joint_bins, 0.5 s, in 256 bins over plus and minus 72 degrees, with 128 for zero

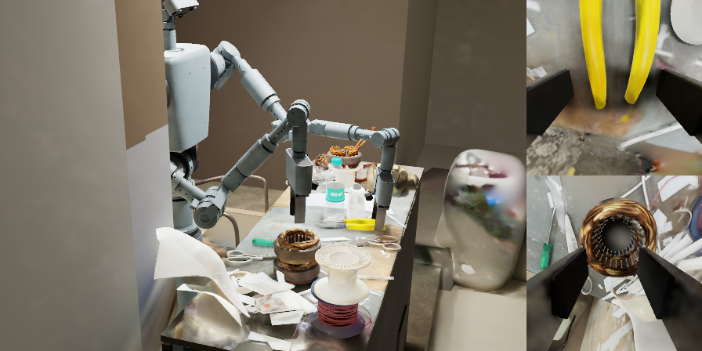R joints 145 -101 -95 -83 -3 139 -20, 480 -180 191, -1 0 -100, 49 -87 0, 50. L joints -139 -106 107 -43 -6 98 141, 645 221 24, -8 -3 -100, -27 96 0, 88. Camera 948 -1737 902, -32 88 -34, 94 34 0

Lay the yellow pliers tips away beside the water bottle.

128 128 128 128 128 128 128 143 129 129 132 127 124 128 126 235
